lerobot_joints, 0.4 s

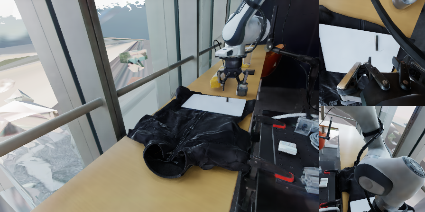R joints -18 23 -10 -123 12 145 -138, 499 -256 95, -1 4 -100, -98 -18 0, 62. Camera 347 563 407, 55 -72 -44, -82 -56 -10
{"j1.pos": -17.6, "j2.pos": 23.2, "j3.pos": -9.8, "j4.pos": -123.0, "j5.pos": 12.4, "j6.pos": 144.5, "j7.pos": -137.8, "grip.pos": 70}

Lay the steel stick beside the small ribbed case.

{"j1.pos": -17.1, "j2.pos": 25.7, "j3.pos": -10.5, "j4.pos": -120.6, "j5.pos": 10.4, "j6.pos": 146.0, "j7.pos": -137.5, "grip.pos": 71}
